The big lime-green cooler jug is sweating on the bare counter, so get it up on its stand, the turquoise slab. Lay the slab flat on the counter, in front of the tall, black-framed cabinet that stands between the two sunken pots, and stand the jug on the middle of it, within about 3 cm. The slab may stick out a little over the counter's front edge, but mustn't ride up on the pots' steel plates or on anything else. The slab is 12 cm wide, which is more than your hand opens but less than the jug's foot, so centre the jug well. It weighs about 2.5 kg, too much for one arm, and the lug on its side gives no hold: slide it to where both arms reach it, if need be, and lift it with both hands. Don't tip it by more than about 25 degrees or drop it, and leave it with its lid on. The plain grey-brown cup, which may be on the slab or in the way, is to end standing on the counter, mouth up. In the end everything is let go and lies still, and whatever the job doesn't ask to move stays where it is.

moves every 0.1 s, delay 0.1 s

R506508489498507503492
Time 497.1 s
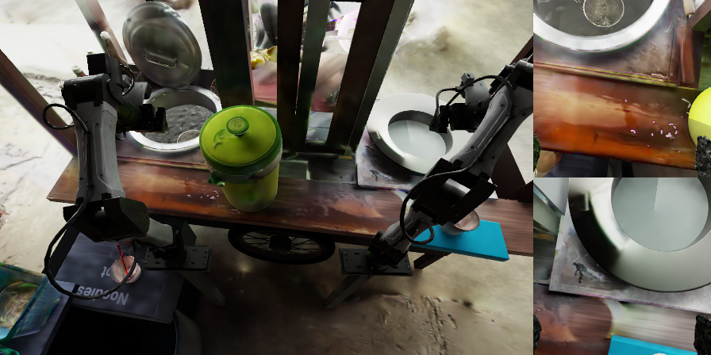C557 R624638382500588548600501498094 L417636389501587549600500496094

R512516479496515506492
R516522469494521508488
R518519465494524508492
R517515464495525506489
R515516464496525506492
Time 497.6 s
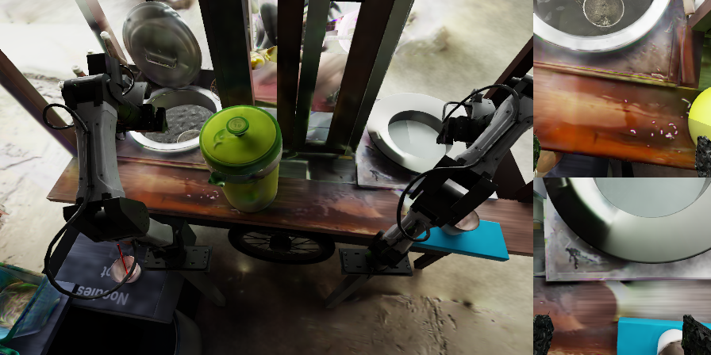C557 R630647373500592539596511475076 L417636389501587549600500496094

R514519464495526506488
R515519464495526507492
R515519465495526506489
R515520465495526506492
R513521464495526506488
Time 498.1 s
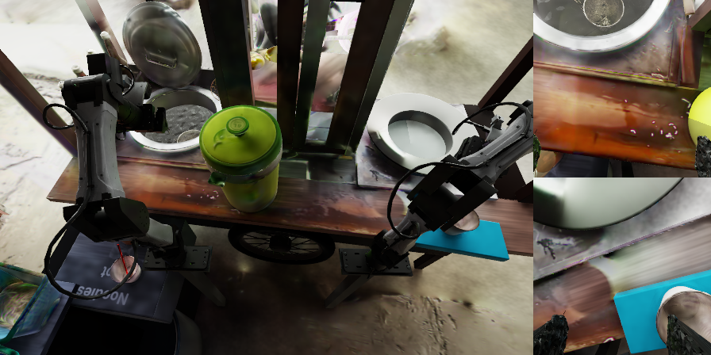C557 R636657359500595530582517445058 L417636389501587549600500496094

R512521464495526506492
R512521463495526506491
R511521463494526506494
R507513474496518503500
R507515474496518504500
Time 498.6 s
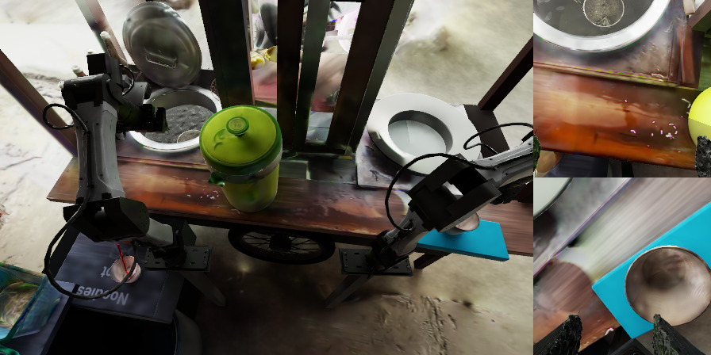C557 R641667345500597523558519421045 L417636389501587549600500496094

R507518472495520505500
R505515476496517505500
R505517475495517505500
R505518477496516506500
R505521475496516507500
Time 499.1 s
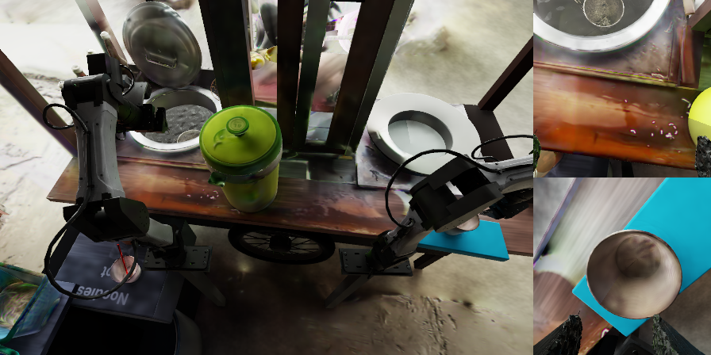C557 R644672338501598520541518411045 L417636389501587549600500496094

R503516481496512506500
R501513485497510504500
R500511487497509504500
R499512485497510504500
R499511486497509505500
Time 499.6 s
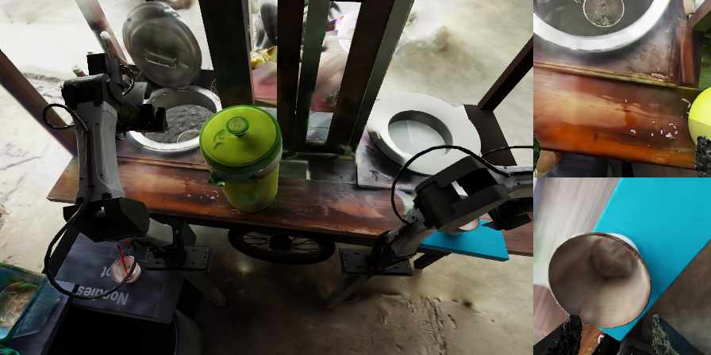C557 R646676332500599517529516406045 L417636389501587549600500496094

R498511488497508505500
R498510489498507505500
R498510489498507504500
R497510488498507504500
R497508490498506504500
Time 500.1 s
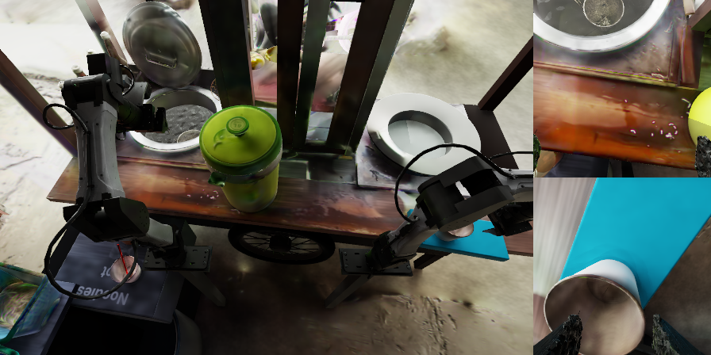C557 R648679329500599516522515404045 L417636389501587549600500496094

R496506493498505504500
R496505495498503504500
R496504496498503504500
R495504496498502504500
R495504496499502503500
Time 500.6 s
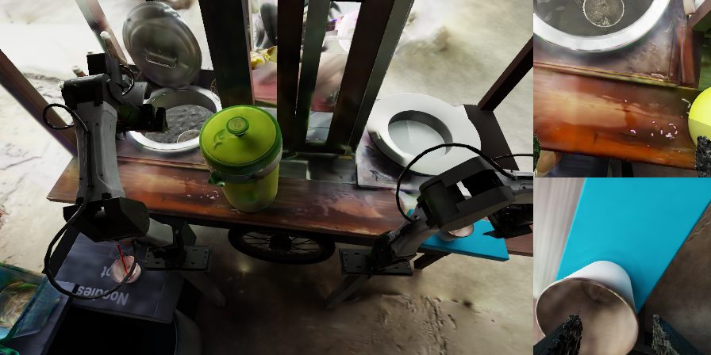C557 R648680328499599515519515403045 L417636389501587549600500496094

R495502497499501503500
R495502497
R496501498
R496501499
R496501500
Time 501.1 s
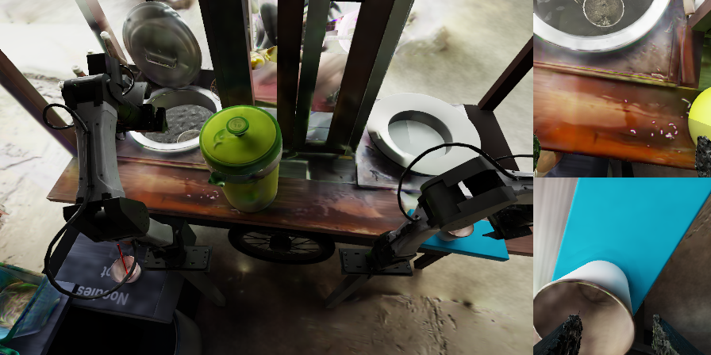C557 R648680327498599514518514403045 L417636389501587549600500496094

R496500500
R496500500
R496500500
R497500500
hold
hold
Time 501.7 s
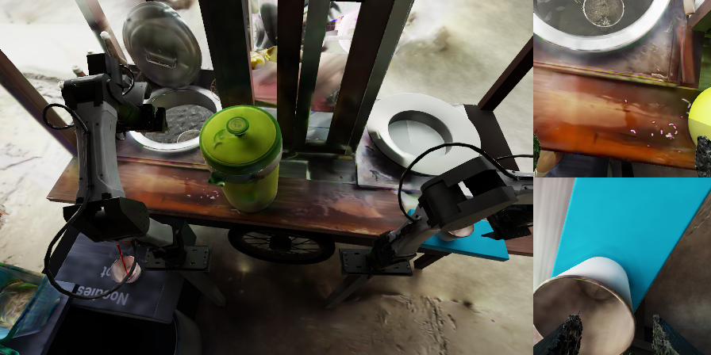C557 R647680327497599514517514403045 L417636389501587549600500496094

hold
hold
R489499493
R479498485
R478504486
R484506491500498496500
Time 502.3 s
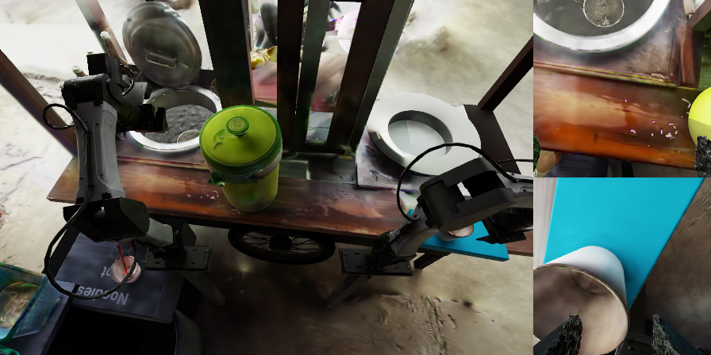C557 R642683323493599514513514402045 L417636389501587549600500496094

R493515500500497495500
R503522503500497494500
R512522504500497492493
R517518504501498490493
R518515505501498490486
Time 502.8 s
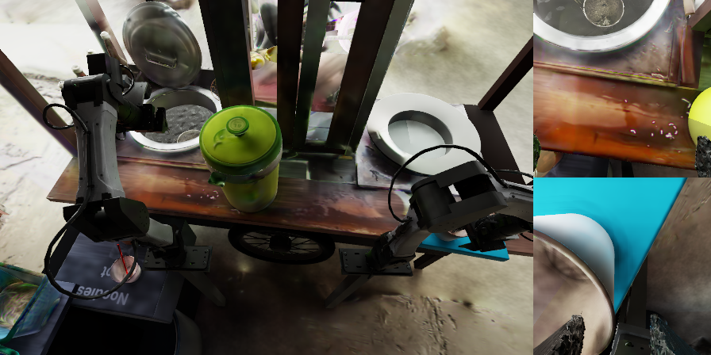C557 R636691323489598513513515402038 L417636389501587549600500496094

R517515506501498490489
R516509506500497491466
R515504505500497492471
R515499504500498492490
R514499503500499493495
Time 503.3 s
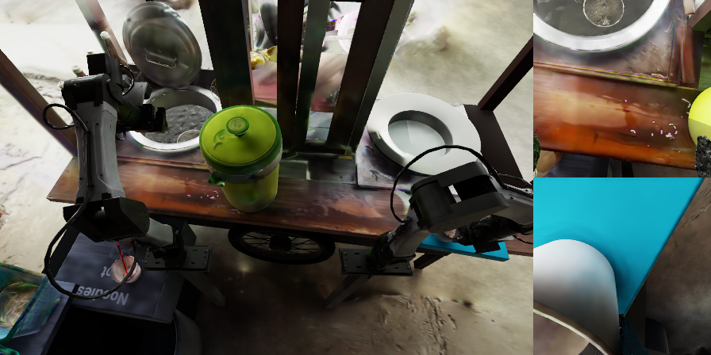C557 R637695323492599513515514402005 L417636389501587549600500496094

R512499503500499494495
R512499503500498494495
R513487503501499494495
R513476503501500495495
R526474507501507495495
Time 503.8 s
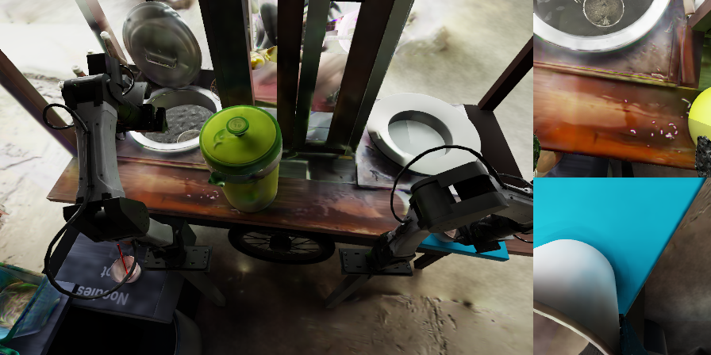C557 R638694323494599513515514402005 L417636389501587549600500496094

R534477510500514497495
R536488513500521501495
R535497514500525504495
R526498510500521503495
R531496510501522501495
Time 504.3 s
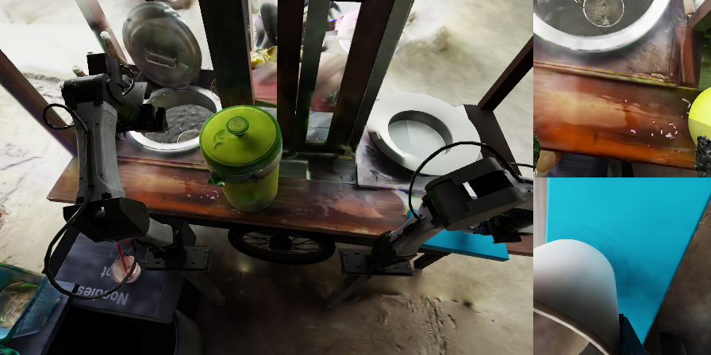C557 R652690329499599513497513401005 L417636389501587549600500496094

R537495510501524500495
R534495509500520499495
R536497511500521499495
R538497512500523499495
R534497509500519499495
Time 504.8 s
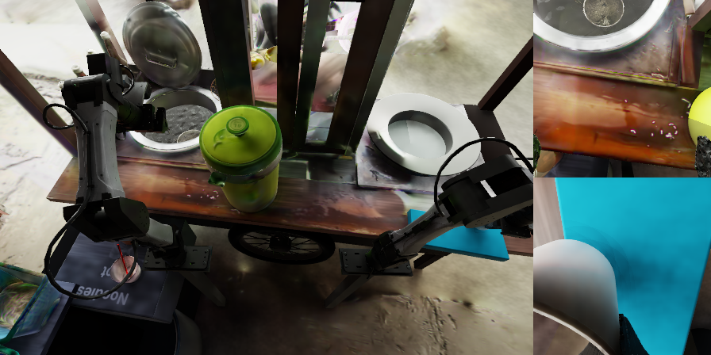C557 R665690333502599513472513405005 L417636389501587549600500496094

R536498509500521499495
R538498509500523500495
R534497508500520500495
R533499509500521501495
R532500509499523502495
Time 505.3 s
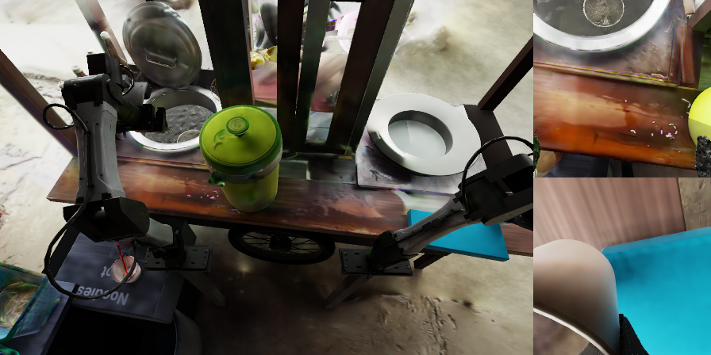C557 R679691337507599513451515414005 L417636389501587549600500496094

R527499508499519502495
R527500508499521503495
R526501507499523504495
R524500505499520504495
R519507504498518504495
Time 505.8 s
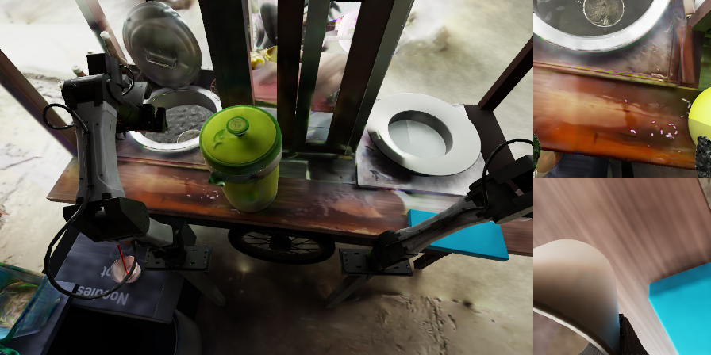C557 R695691343513598512432518429005 L417636389501587549600500496094

R512511503498516506495
R507510501498512505495
R502514500498508505495
R496514497498505504495
R496515497498503503495
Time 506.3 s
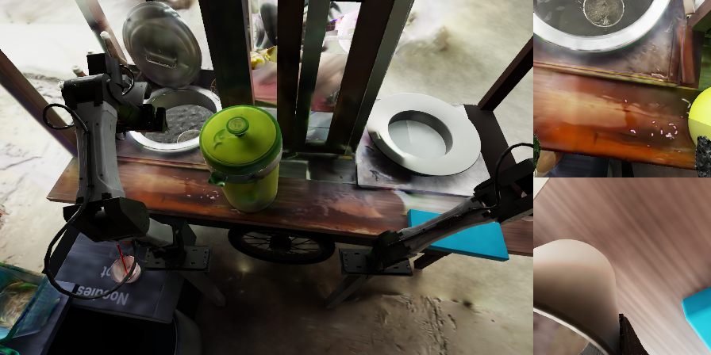C557 R699694344512599510423516438005 L417636389501587549600500496094

R496518497498502503495
R499513498
R503510499
R503511499
R502512499
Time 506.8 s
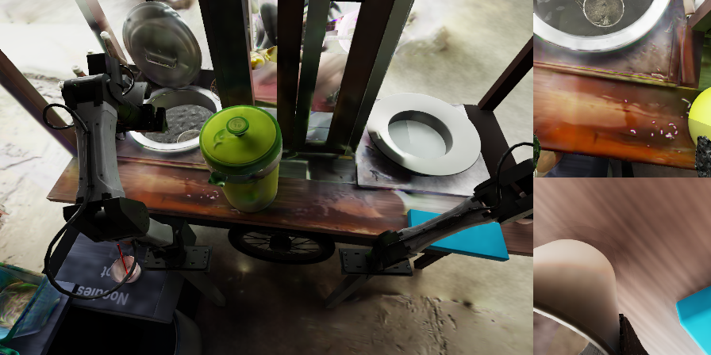C557 R697698344510599510422513439005 L417636389501587549600500496094

R501513499
R502513499
R501512499
R501511499
R501508499
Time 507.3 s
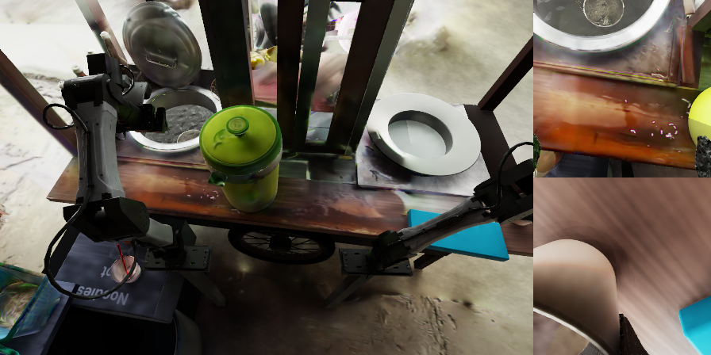C557 R697700344509599509422513439005 L417636389501587549600500496094

R501507499
R501507499
R500507498
R500506499
R500505499
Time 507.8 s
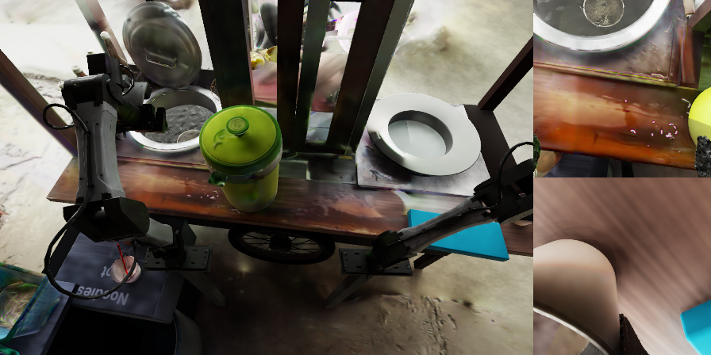C557 R698701344510599509422513439005 L417636389501587549600500496094

R500503499
hold
hold
R500501500500500500535
R500501500500500500535
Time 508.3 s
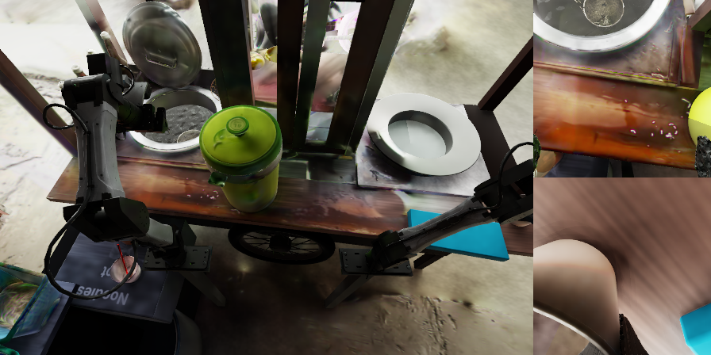C557 R698702344509599508422512439015 L417636389501587549600500496094

R500500500500500500524
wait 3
R497481498
R495462497
R494454493500496501500
R490451490500493502500
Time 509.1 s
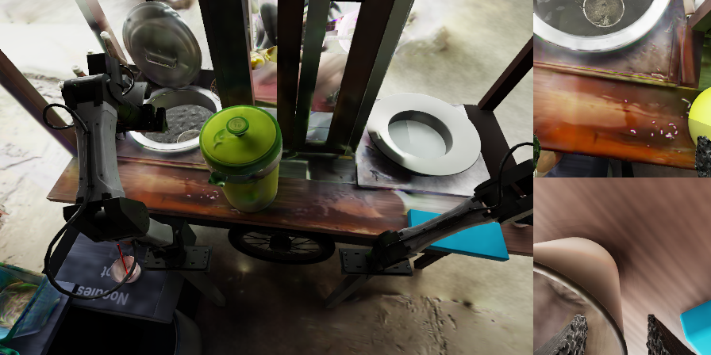C557 R699697344511599509422514439038 L417636389501587549600500496094

R482468484498485506506
R475484479497479509506
R475493475497475510507
R477495475498473509500
R479496477498471509507
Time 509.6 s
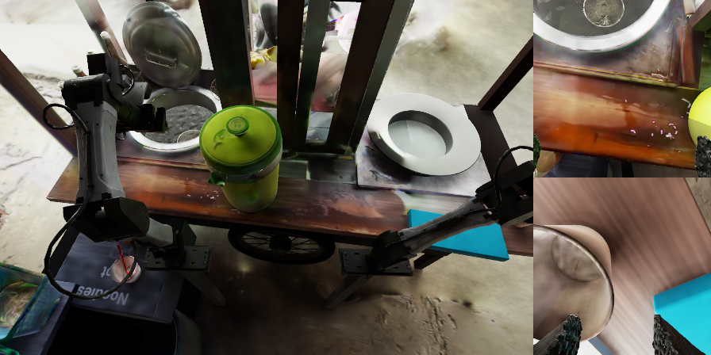C557 R695691339505600507435508424047 L417636389501587549600500496094

R479497479499470509505
R480498480499470509506
R480500479498470509500
R482502477498472508508
R483504477498475508506
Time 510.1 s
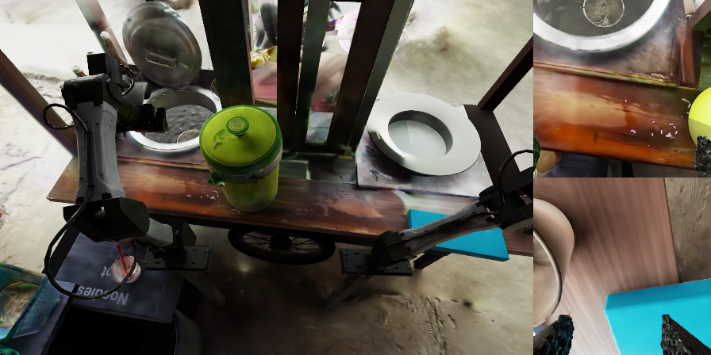C557 R691692332496600505463503407058 L417636389501587549600500496094

R485503482499481507500
R485508485499487507517
R485511488500492507517
R487511489500494506509
R492508489500496504500
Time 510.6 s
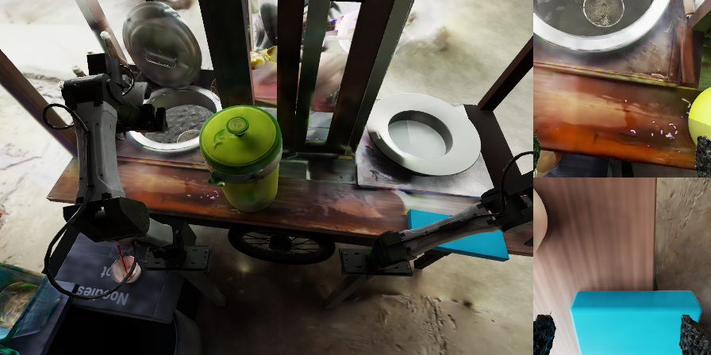C557 R688696328490599502477500403077 L417636389501587549600500496094

R497506489500497502500
R499506490
R498508490
R498508492
R498505493
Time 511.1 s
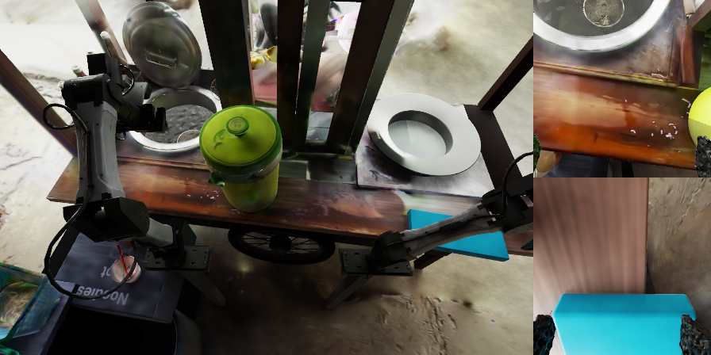C557 R687699326488599501479499402077 L417636389501587549600500496094

R500501494
R499500494
R498500494
R498500494
R498500495
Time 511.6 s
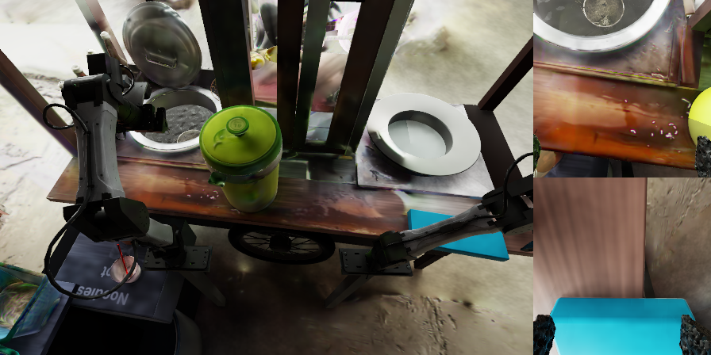C557 R688699325489599502479499402077 L417636389501587549600500496094

R498500497
R498500500
R497500501
R498500501
R498500501
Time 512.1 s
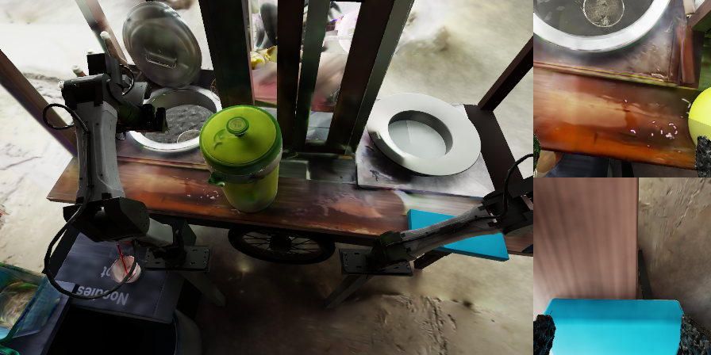C557 R687699324489599502480499402077 L417636389501587549600500496094

R499499501
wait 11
R499507501 L502500485504505500500
R499515501 L504501471508509501500
R498520500 L507499463511512501500
R502523500 L516490463515516502500
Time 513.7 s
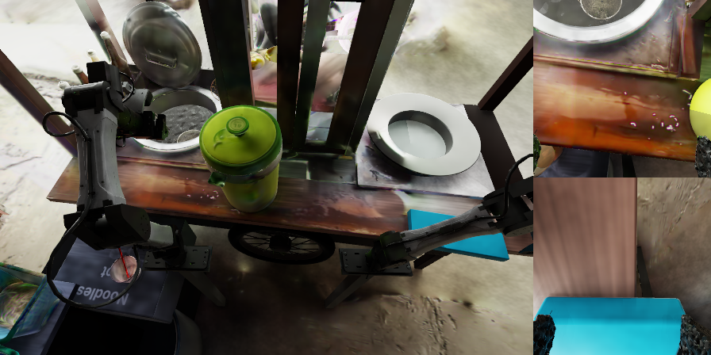C557 R685702324485599501480498402077 L418639381503587550600501493094

R507522501501499496500 L524489468516520504500
R509519501501499494500 L524493477512519504500
R507513502501499494500 L527493479510519504500
R504508503500499494500 L532491478510521505500
R501501503500499495500 L530493479508519504500
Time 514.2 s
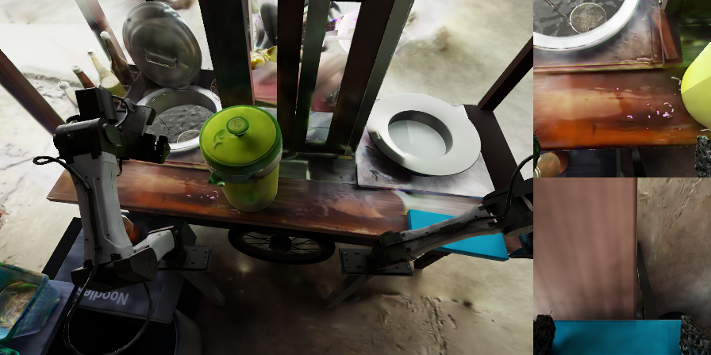C557 R684710324484599501480498402077 L426636370509579560596508474094

R498496503500500496500 L529490475508519505495
R496491505501500496500 L527489473506518505495
R495491506 L521492477504514505500
R490491507501500499500 L516488476504512504500
R487490509501500500500 L514481475506511503500
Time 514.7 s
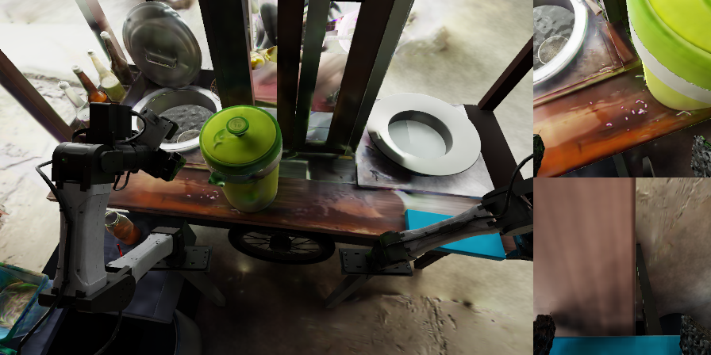C557 R681711324484599501480498402077 L439633361524575562584516448090

R479490512 L517475475507514501500
R471491515 L516474476507513500500
R465491518 L514477482506510498500
R465491519501500497500 L517479485505511497500
R468491519501501495500 L520483490504508497495
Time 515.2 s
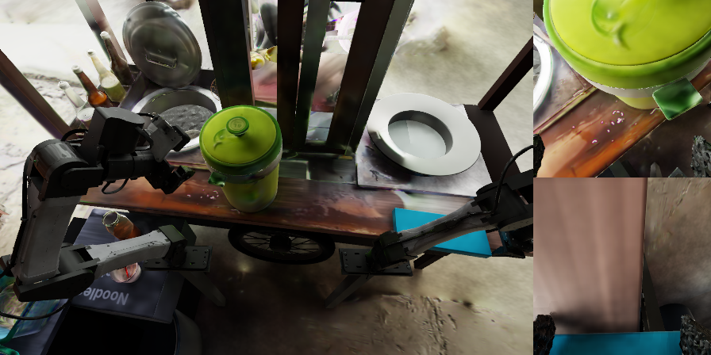C557 R668711327480598500481496402077 L451624350544570556563521425090

R470491519501501494500 L526484491503509496495
R482491515501502494500 L520487495502505497500
R485491514502502494500 L518489496502501496500
R486492513502502493500 L523490492502504495500
R481492514502502494500 L530491485501509495500
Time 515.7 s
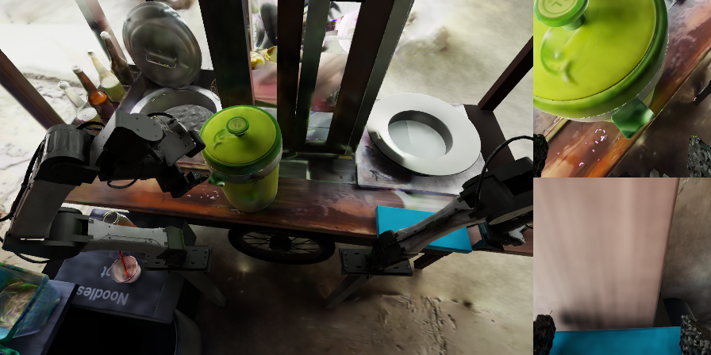C557 R657710331480598499482495402077 L463622343555569547547521414085

R478491515502502495500 L532495486500506496500
R480492516502502495500 L535497484500506495500
R480493515503502495500 L539498480500508495500
R486493513503502495500 L529497489500503494500
R486493513503502495500 L529503489499502496500
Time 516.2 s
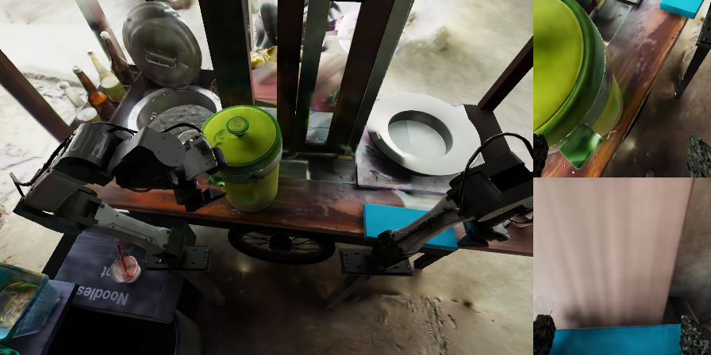C557 R647710334481598498483494402077 L475624335560571537533520408085

R484494514503502495500 L531508485499504497500
R479494515503502496500 L536512479498506498500
R484494513503502496500 L529508484499504497500
R484494512503502496500 L529510485498503498495
R482495513503503496500 L529514484497504498495
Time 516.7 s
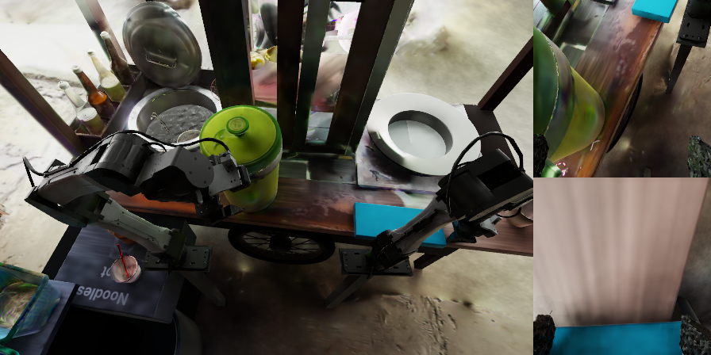C557 R640709337482598497484494402077 L485631329559574532525521405083

R477495514503502496500 L532520480496505499500
R483495513503502497500 L526515483496504499500
R483495512504502497500 L527518484495504499500
R482496512504503497500 L528521485494504499500
R476496514504502497500 L530529484494504501500
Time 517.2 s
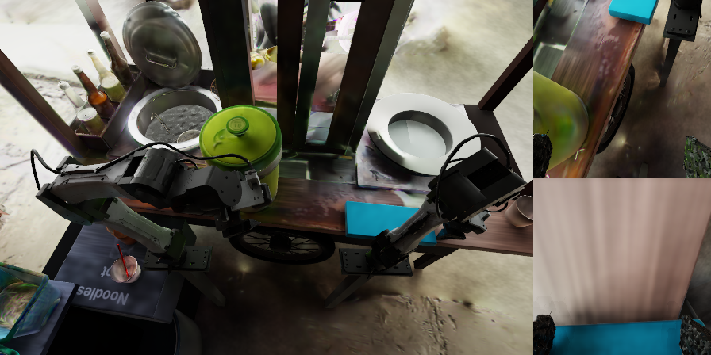C557 R633709339483599497484494401077 L493640324557578527519519404081

R482495513504502497500 L525521487495503500500
R482496513504502497500 L525522490495503500500
R481496513504503497500 L525524494494502500500
R476497514504502498500 L528532496494501502500
R482497512504503498500 L523525497495501502500
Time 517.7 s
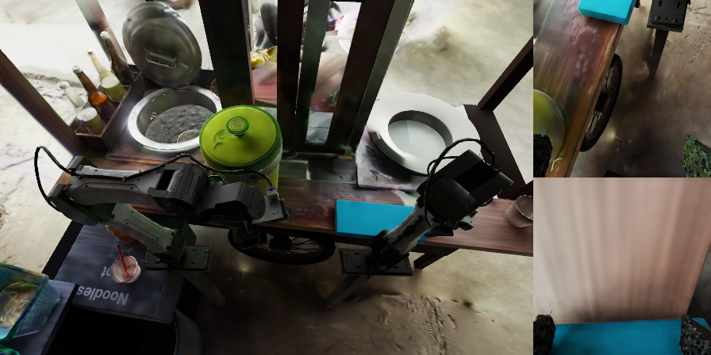C557 R624709342484599496486494401077 L501653321552583521516515402081

R482497512504503498500 L523525499495501501500
R480497512504503498500 L523526503494500500500
R475497514504502498500 L524534507494499502500
R480497512504503498500 L520526504495500502500
R480498511504503498500 L521525505495500501500
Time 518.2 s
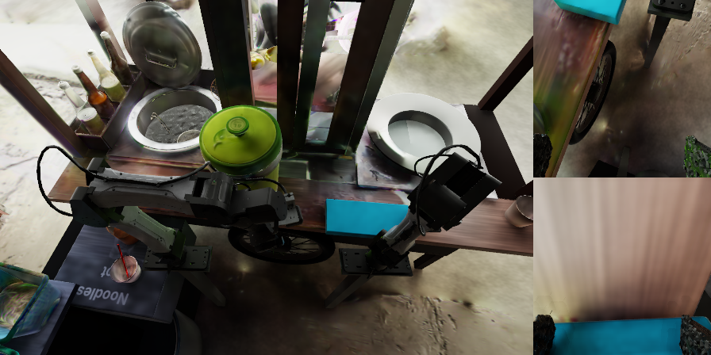C557 R616708345485599496487494401077 L507666323544588518519510402081

R479498511504503499500 L522525509494498500500
R475498513504503499500 L524534514494496501500
R481498511504503499500 L519527510495498501500
R480498511504503499500 L520525511495497500500
R478498511504503499500 L521523515495495499500
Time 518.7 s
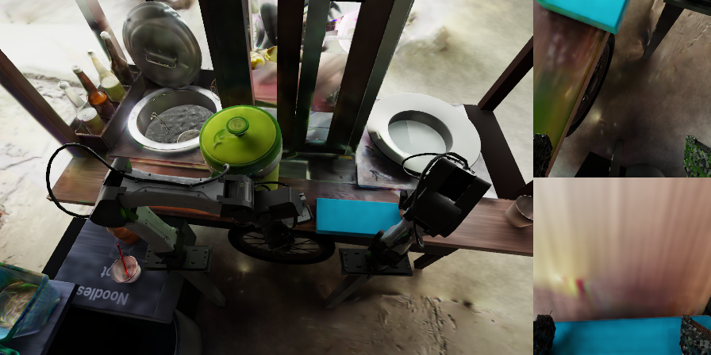C557 R609708348486599496488494401077 L512677328540591515524505403081

R473498513504502499500 L523530522495492501500
R480498510504503500500 L517524516496494501500
R481499509504504500500 L518523517496492500500
R481499509504504500500 L520521520496490499500
R478499510504503500500 L523524525496487499500
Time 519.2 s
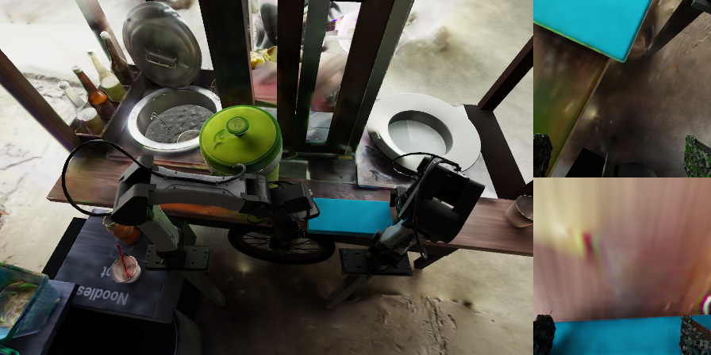C557 R602708350487599496490494401077 L518687335534593515533503406081

R483498509504503500500 L520518521497489499500
R488498508504504500500 L522508518498490496500
R491499506504504500500 L524500518499491494500
R491499506504503500500 L524500519499491495500
R492499505505503500500 L521502518499491496500
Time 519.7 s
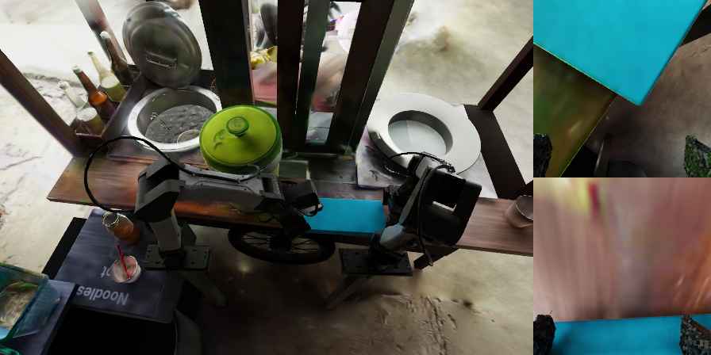C557 R598708352487599495489494401077 L522696342529594517544502410081

R493499505505503500500 L518502515500492497500
R494499505505503500500 L515500513500493497500
R494499506505502500500 L514499512501494497500
R494499506505502500500 L514499514501494497500
R494499506505502500500 L514499514501494497500
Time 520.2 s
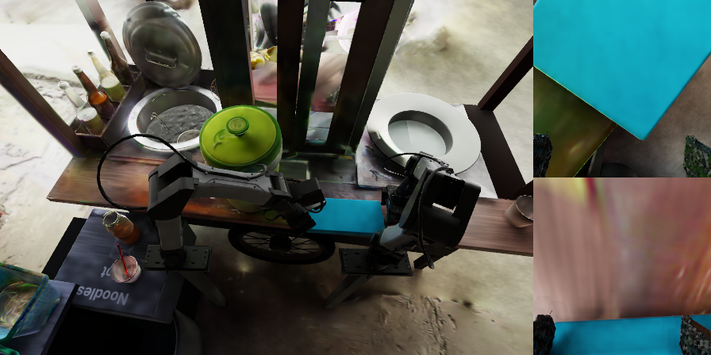C557 R596708352487599495489494401077 L524698345528595517549501413081

R494499506505502500500 L513500515501494497500
R495499506505502500500 L511498513502495497500
R496499506505502500500 L510496511502496497500
R497499506505502500500 L510495509502497497500
R497499506505502500500 L510495509502497497500
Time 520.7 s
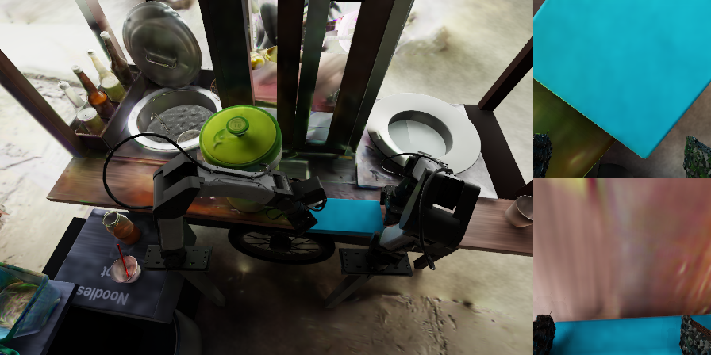C557 R596708352488599496489494401077 L525700346528595517551501414081

R497499506504502500500 L509495509502497497500
R498499506503501501500 L509495508502497497500
R499499505 L507496508502497498500
R500500503 L504497505
R500500502 L502499503
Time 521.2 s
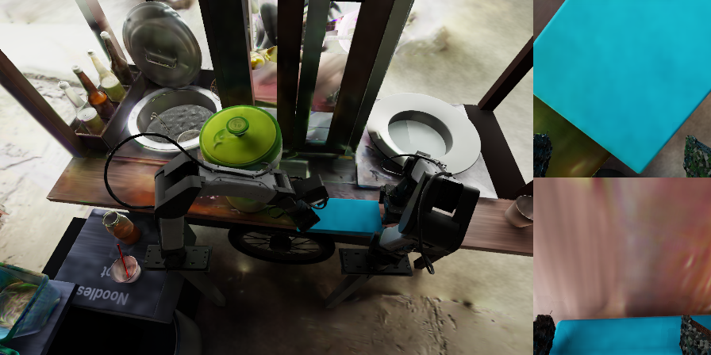C557 R595708353487599499487497401077 L528698348529594519553501415081

hold
hold
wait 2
R501500502500495499500 L498500497499501502500
R501500504501490499500 L496501495497501504500
R500500506501485498505 L494502493496501506500
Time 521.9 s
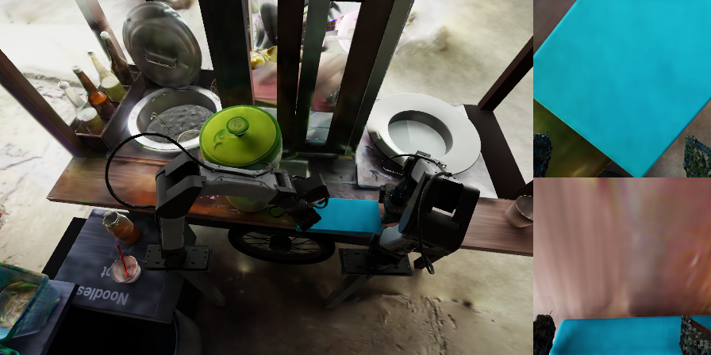C557 R594708353487599500488498401077 L529698349530593520554501416081

R501500508501481498505 L490504490495501508500
R500500509500476498508 L485507485493502511506
R500499510500473498505 L482509482491502514506
R499498512501470498500 L482511480491502514505
R499497511501469498500 L482513479491502513500
